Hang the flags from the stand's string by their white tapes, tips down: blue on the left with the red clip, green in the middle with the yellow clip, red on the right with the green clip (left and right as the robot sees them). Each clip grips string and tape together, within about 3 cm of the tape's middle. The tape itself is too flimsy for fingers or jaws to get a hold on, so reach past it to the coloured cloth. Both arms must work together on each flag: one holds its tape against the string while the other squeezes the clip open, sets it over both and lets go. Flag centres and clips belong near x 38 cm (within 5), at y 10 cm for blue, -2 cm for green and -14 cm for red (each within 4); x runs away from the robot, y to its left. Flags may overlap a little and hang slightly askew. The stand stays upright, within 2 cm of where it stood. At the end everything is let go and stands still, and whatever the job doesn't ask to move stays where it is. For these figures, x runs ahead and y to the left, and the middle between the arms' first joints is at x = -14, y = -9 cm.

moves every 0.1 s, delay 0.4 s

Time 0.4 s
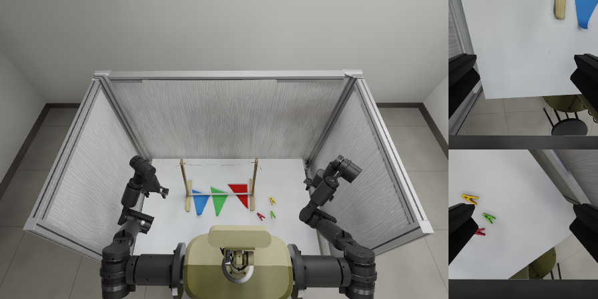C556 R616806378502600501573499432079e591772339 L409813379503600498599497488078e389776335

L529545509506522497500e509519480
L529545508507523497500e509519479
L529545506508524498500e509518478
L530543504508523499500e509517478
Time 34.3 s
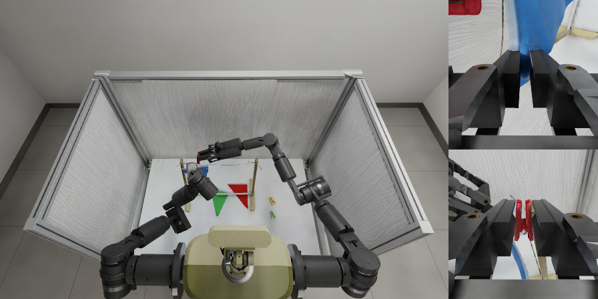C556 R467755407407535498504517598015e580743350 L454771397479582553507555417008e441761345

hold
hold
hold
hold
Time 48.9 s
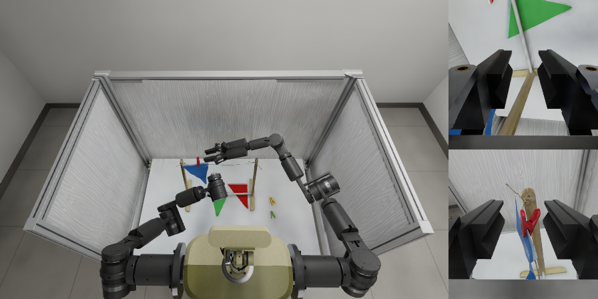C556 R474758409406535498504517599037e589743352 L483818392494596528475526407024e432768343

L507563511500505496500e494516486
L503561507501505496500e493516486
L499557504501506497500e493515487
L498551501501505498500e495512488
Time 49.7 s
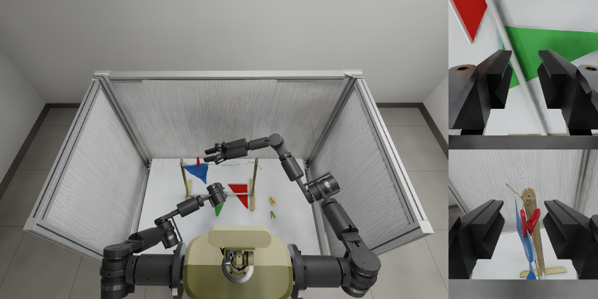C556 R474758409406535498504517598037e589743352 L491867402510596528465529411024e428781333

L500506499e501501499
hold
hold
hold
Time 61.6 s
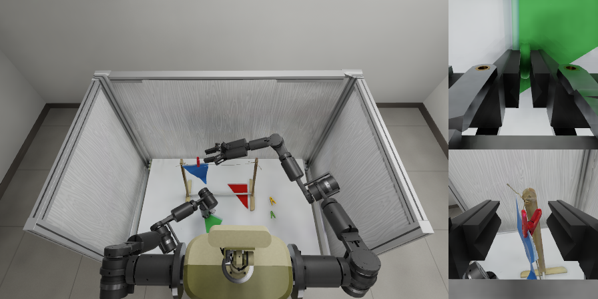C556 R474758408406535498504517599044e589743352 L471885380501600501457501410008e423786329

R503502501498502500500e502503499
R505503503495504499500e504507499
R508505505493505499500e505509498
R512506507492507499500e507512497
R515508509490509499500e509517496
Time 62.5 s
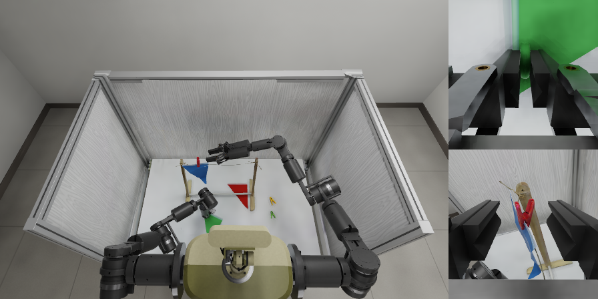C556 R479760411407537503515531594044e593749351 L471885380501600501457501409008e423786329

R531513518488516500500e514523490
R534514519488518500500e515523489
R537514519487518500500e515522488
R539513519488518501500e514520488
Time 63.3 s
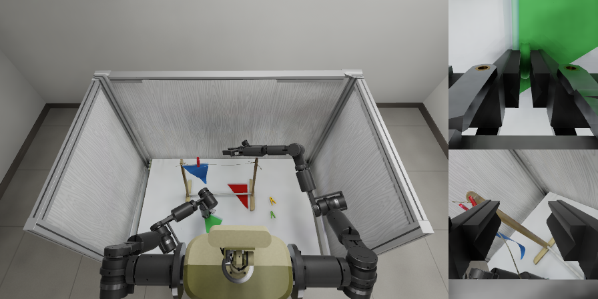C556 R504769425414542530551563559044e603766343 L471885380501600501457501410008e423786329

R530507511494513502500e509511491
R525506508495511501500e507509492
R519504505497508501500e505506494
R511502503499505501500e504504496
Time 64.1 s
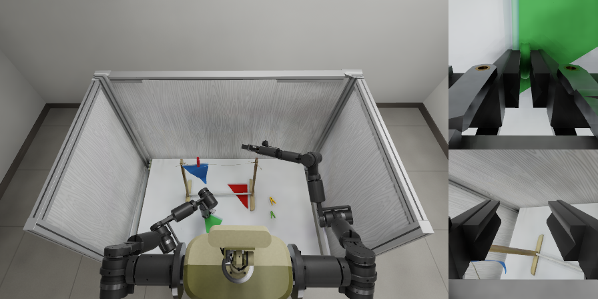C556 R527775434427545552563574524044e611776336 L471885380501600501457501410008e423786329

hold
R500501500499500500500e500499501
R501503501497502501500e498500500
R503507502495505503500e496504497
R504512503492507505500e495507494
R505516503490509506500e493508493
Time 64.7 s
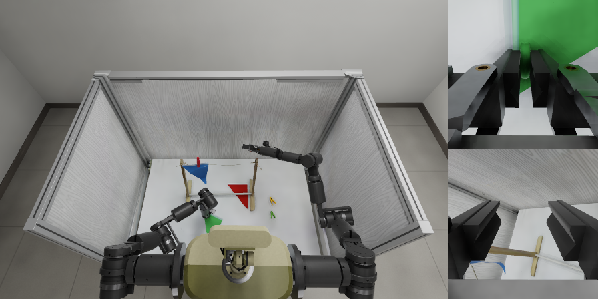C556 R527775434428545552563574524044e611777335 L471885380501600501457501410008e423786329

R507519504488511507500e492510491
R508524503486513509500e490511488
R509527503485514510500e489513486
R511531502483516511500e488513485
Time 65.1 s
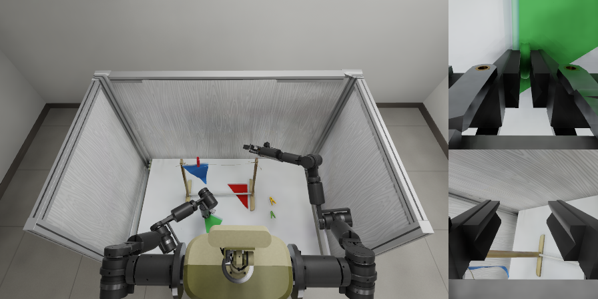C556 R529780435430547554560580508044e609779333 L471885380501600501457501410008e423786329

R513534501481518512500e487513484
R515538500481519512500e486513482
R517541498480520512500e485513480
R519544495479522513500e485513479
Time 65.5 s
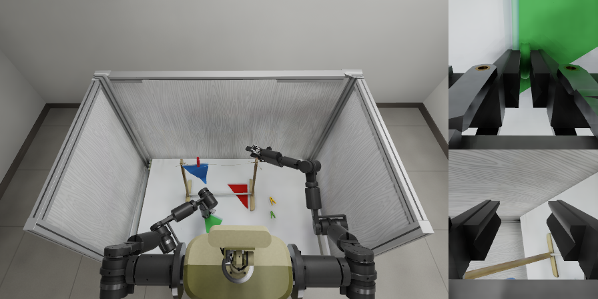C556 R533791437435549558545586477044e605784327 L471885380501600501457501410008e423786329

R521547492479523513500e485513477
R523550489479524513500e485512476
R524550486479524513500e485511476
R524551483480524512500e485509476
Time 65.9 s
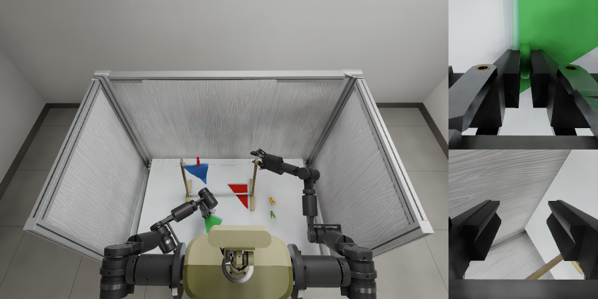C556 R540807436443555561515580442044e599789320 L471885380501600501457501410008e423786329

R525552480480525511500e485508476
R526552476481525511500e486507476
R526550473482525510500e486506476
R525549470483524509500e487505477
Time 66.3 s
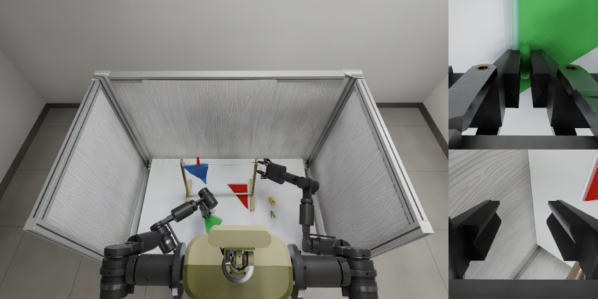C556 R551828431454564562476558422044e592794310 L471885380501600501457501410008e423786329

R524546469484523508500e488504479
R523543468485522507500e488502481
R521539468487520506500e489502482
R519535469488518505500e491501484
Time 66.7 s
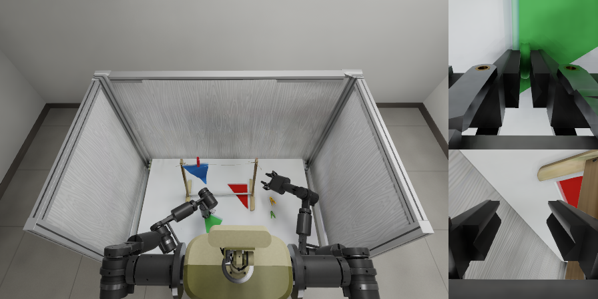C556 R562849420466574558439529426044e587796300 L471885380501600501457501410008e423786329

R516531472489516504500e492501487
R514525475492514503500e493500488
R511520479494511503500e494500490
R507515484495508502500e496500494
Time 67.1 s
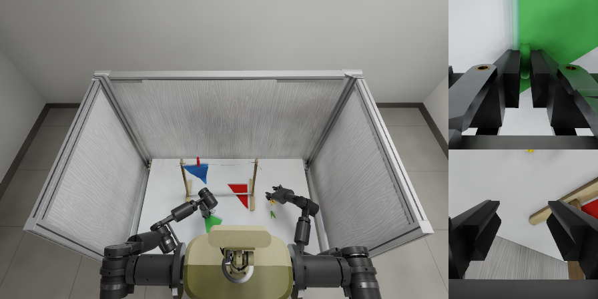C556 R571866407475582551417509445044e582797293 L471885380501600501457501410008e423786329

R504508492497504501500e498500498
R501503497e500500500
hold
hold
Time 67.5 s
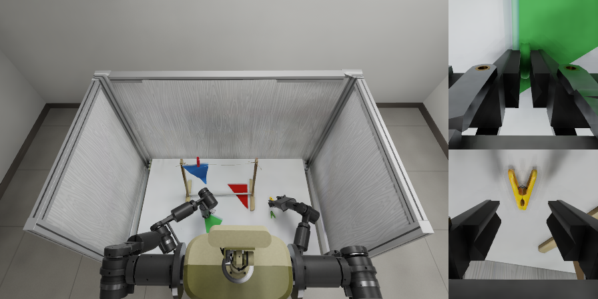C556 R576874399480586547408501460044e580798289 L471885380501600501457501410008e423786329

hold
hold
R499508501e502501502
R498524502500498500500e508502505
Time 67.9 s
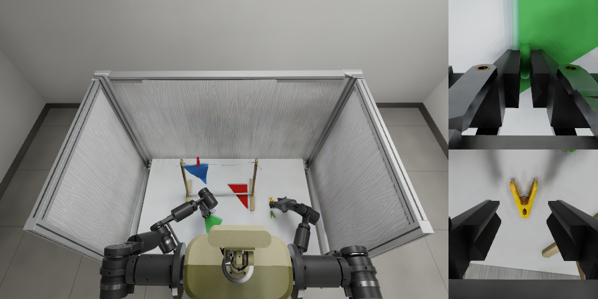C556 R577875398481586547408500461044e580798289 L471885380501600501457501410008e423786329

R499527503500497500500e510502506
R501514502e506501504
R501503501
hold
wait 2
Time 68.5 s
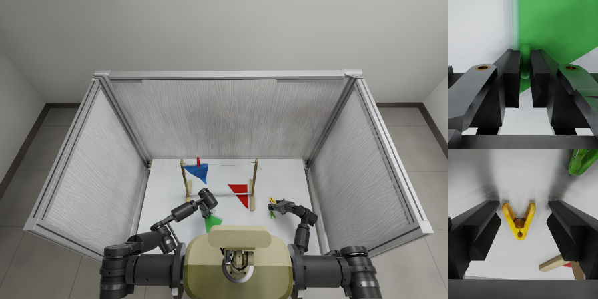C556 R576884398479587545409500459044e582798289 L471885380501600501457501410008e423786329

R500500500500500500470
R500500500500500500470
R500500500500500500478
hold
hold
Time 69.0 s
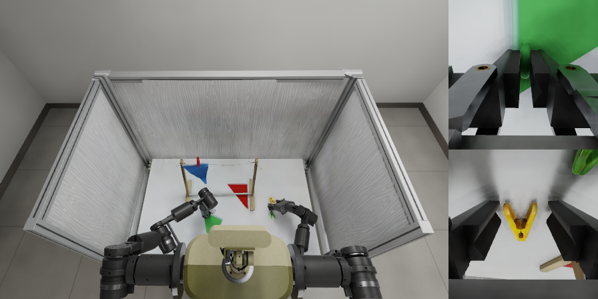C556 R576884398479587545409500459036e582798290 L471885380501600501457501410008e423786329

hold
hold
hold
hold
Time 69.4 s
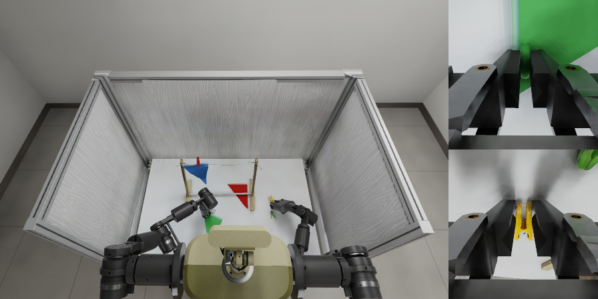C556 R576883399479586546409500459015e582798290 L471885380501600501457501410008e423786329

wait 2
R499498501500499500500e500500501
R497493506502496499500e501500503
R495486514504493498500e503500506
R492478520506490498500e504499509
R489470525508487497500e505499512
R487463529510484496500e507499514
R485457532512481495500e508498516
R482451533514479494500e509497518
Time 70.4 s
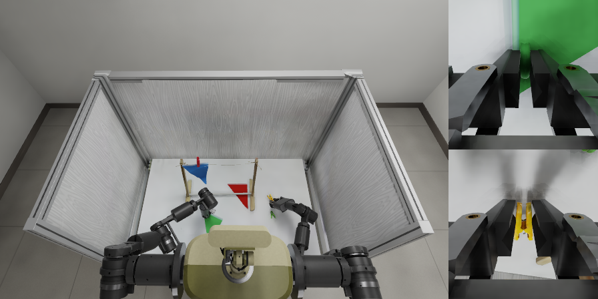C556 R574878403477585548414505450015e583798292 L471885380501600501457501410008e423786329

R480446533516477493500e509496520
R479441531517476492500e510495522
R477438528518475491500e511494523
R476436525520474490500e512493524
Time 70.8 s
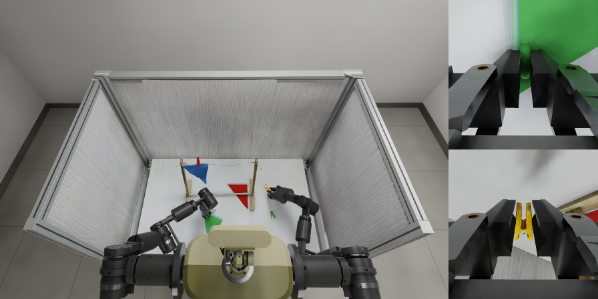C556 R567860416469578554432522430015e586797299 L471885380501600501457501410008e423786329

R476434521521474489500e512492524
R476434516521473488500e512490525
R475435511522473487500e512489525
R476436506522474487500e512489523
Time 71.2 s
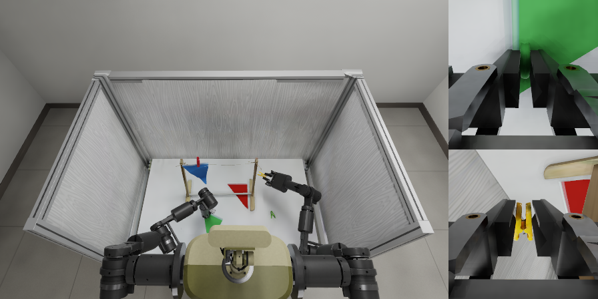C556 R557835428457567560467550420015e591795308 L471885380501600501457501410008e423786329

R477439501522475487500e512488522
R479443498523476487500e512488521
R480448494522477487500e512488519
R482453491521479487500e511487518
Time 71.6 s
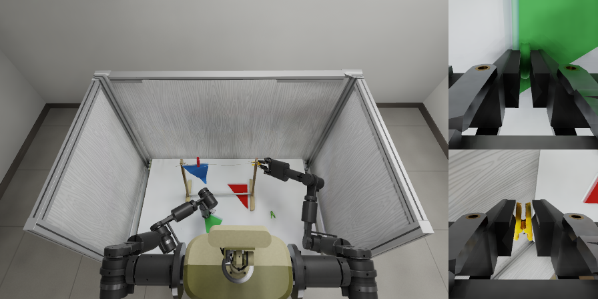C556 R547807432445557560510576436015e596790318 L471885380501600501457501410008e423786329

R485459490519480488500e510488516
R487464489517482489500e509488515
R489469489516485491500e508490512
R491475489514487492500e507492509
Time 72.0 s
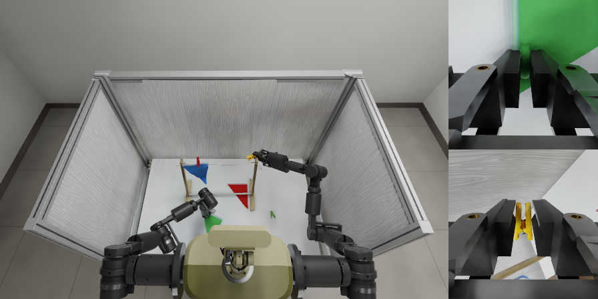C556 R538785430435550557543586474015e601785326 L471885380501600501457501409008e423786329

R493481491511490493500e505493508
R495486493508493495500e504494506
R497492496504496498500e503497503
R499497499e501499501
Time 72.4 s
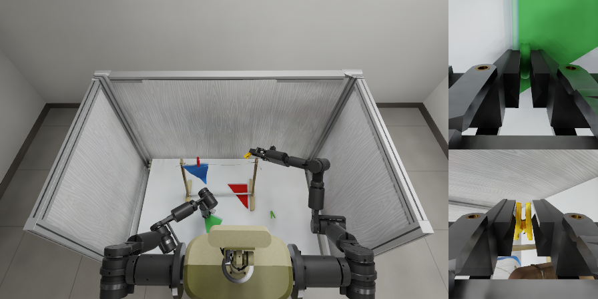C556 R533773425429548552559581506015e604781331 L471885380501600501457501409008e423786329

hold
hold
hold
hold
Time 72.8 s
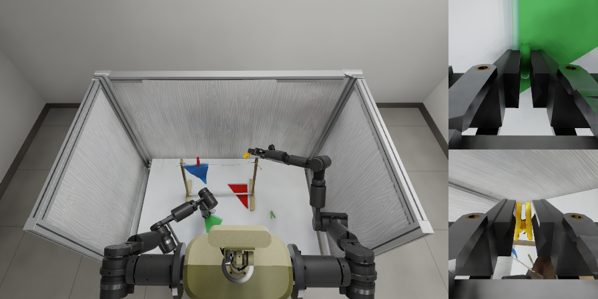C556 R532769423428547551561577516015e605779333 L471885380501600501457501409008e423786329

R499500500501499499500e500499501
R495500499502496499500e499497503
R490499499503493498500e498494506
R484497498504491497500e496491509
R480496498506488496500e495488511
R477495497508485496500e494486512
R474494495509484496500e493484513
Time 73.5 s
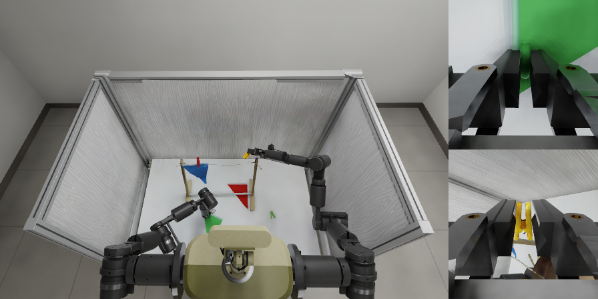C556 R530769423426547548562575521015e605778334 L471885380501600501457501409008e423786329

R472493493510482496500e493482514
R472492492511481496500e492480515
R472492492512481497500e492479514
R473491491512481497500e492478514
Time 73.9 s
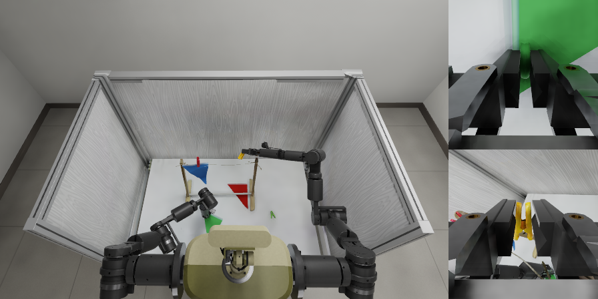C556 R521767422420547538560568542015e603772339 L471885380501600501457501409008e423786329

R474491490512481497500e492477514
R476491490513482498500e492477512
R478492490512483499500e493479510
R481492490511484500500e493479509
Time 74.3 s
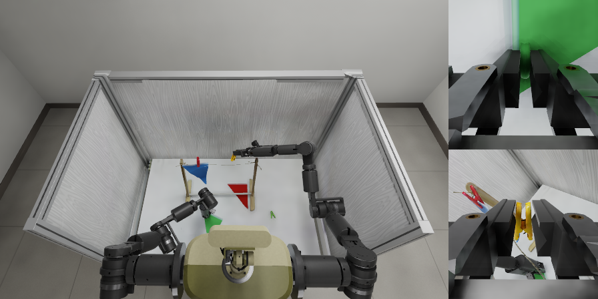C556 R509764418414547522548554569015e600764345 L471885380501600501457501409008e423786329

R484492491511486500500e493481508
R486493492510488500500e494483506
R488495493509490500500e495484505
R491496494507492500500e496487504
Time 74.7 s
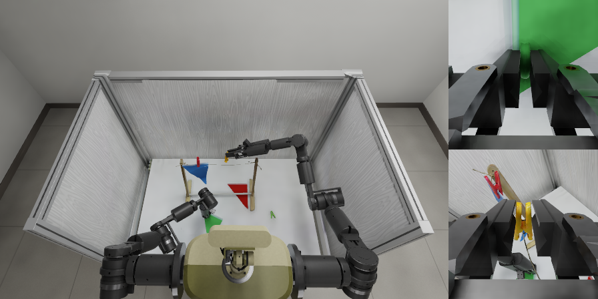C556 R500761414412546508528539588015e597755349 L471885380501600501457501409008e423786329

R494497496505494500500e497490503
R496497498503496500500e498493502
Re499497501
hold
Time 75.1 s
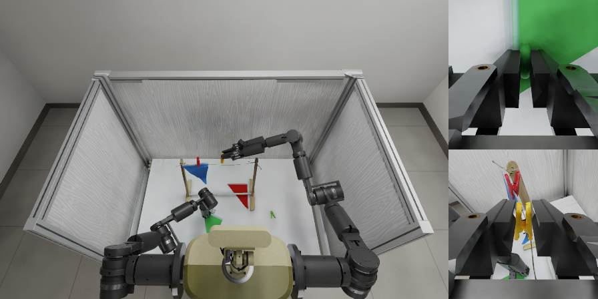C556 R495759411411546500514526595015e595749352 L471885380501600501457501409008e423786329

hold
hold
hold
L500498500505500501492
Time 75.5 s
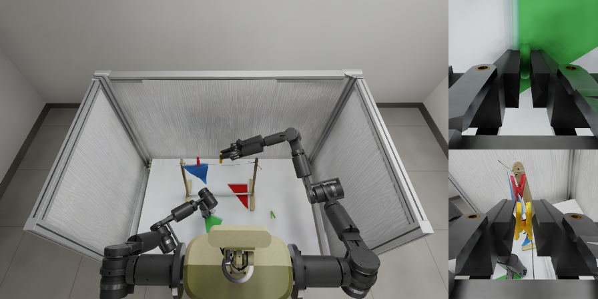C556 R494759411411546499511524597015e594746352 L471885380501600501457501409008e423786328

L500497499510500502492
L499497497512500503492
L499496497513500504492
L499496497513501504492
L500496497513501504492e504517466
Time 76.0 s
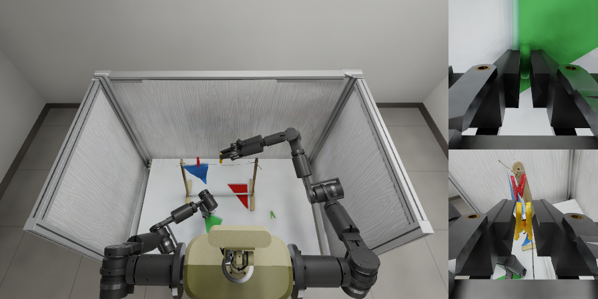C556 R494759411411546499511524597015e594746352 L471884380500600508458507410008e421789325

L500496497513500504492e508517461
L501496496513500503492
L500496496513500503492
L500496496514500504492e505510465
